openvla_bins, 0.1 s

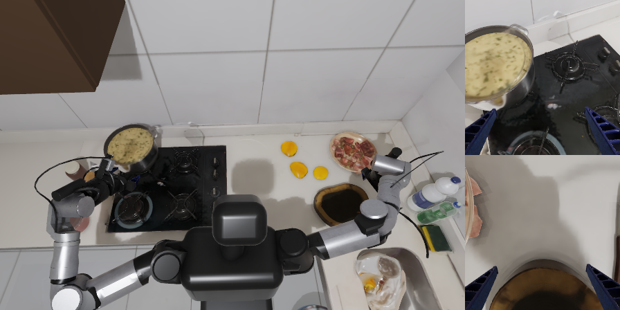R 675 160 1209, 28 36 89, 41 79 -46, 102. L -437 72 1040, 27 -36 89, 94 30 -16, 103. Camera 1214, -1 -50 -86

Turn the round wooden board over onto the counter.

128 132 136 129 129 128 254 128 128 128 128 128 128 255
